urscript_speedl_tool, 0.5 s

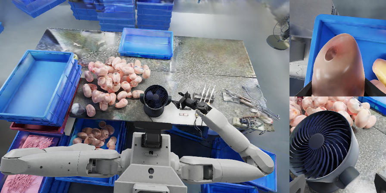R 251 992 564, -66 43 62, 68 -1 73, 83. L -328 1349 127, 18 87 -46, -98 17 -5, 52. Camera 1304, 2 87 50, 100 -2 0

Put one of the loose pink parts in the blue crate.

speedl(in_tool([0.000, 0.000, 0.000, 0.00, 0.00, 0.00]), a=5) # right
rq_move(16) # right
speedl(in_tool([-0.059, 0.013, 0.115, -0.01, 0.00, 0.00]), a=5) # left
rq_move(221) # left
